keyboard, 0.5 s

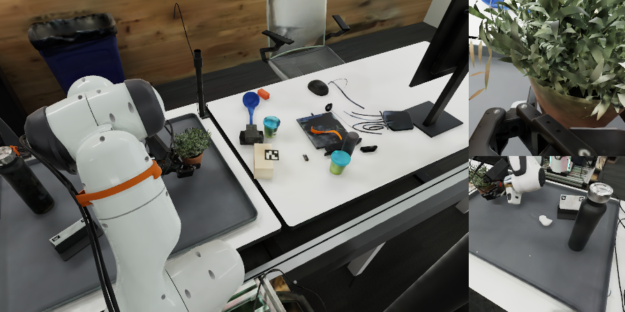R -151 832 759, 75 37 55, 59 -1 -81, 79. Camera 892, 0 73 68, 100 0 0

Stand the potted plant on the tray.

> a2 f22 x40
